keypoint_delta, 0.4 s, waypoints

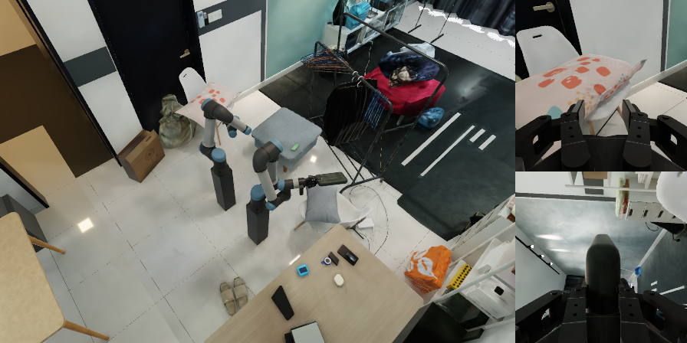R 450 1770 1236, 99 -8 9, 9 99 -5, 24. L -289 2029 2154, -22 25 94, 97 17 18, 43. Camera 2728, 0 80 60, 100 0 0

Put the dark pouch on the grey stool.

R618518552492524547488477551 L500500500496499499504501501
